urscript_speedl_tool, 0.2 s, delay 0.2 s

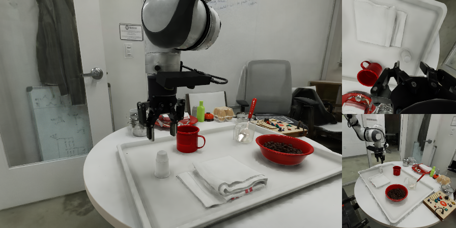R -26 185 477, -2 100 -2, -82 -3 -57, 64. Camera 311, 0 25 97, 100 1 0

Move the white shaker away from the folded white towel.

speedl(in_tool([0.001, 0.006, 0.014, 0.02, 0.02, -0.03]), a=5)
rq_move(62)
